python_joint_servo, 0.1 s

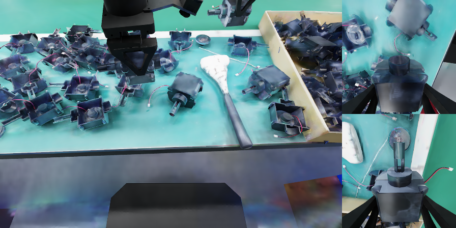R joints -103 17 114 -44 -95 74 71, 680 -152 109, 0 0 -100, 99 14 0, 59. L joints 115 -31 -111 115 106 -2 -75, 455 86 120, 0 -1 -100, -99 -17 0, 59. Torso joints 180. Base. Camera 219 27 316, 51 -1 -86, 0 -100 0
right.servo_j([-1.796, 0.305, 1.994, -0.775, -1.666, 1.287, 1.246])
right.gripper.move(0.059)
left.servo_j([2.001, -0.544, -1.930, 2.012, 1.850, -0.038, -1.304])
left.gripper.move(0.059)
torso.move(0.180)
base.move(0.000, 0.000, 0.000)

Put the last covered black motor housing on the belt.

right.gripper.move(0.018)
left.servo_j([1.984, -0.524, -1.951, 1.887, 1.835, -0.194, -1.306])
left.gripper.move(0.018)
